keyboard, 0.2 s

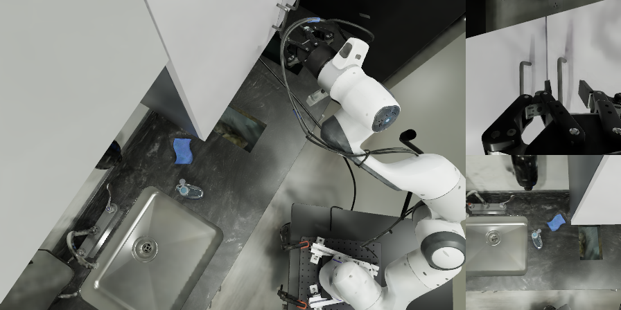R 149 807 455, -48 37 79, -86 -1 -52, 44. Camera 1410, 0 99 16, 100 0 0

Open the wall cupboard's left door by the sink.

> a7 f6 w11
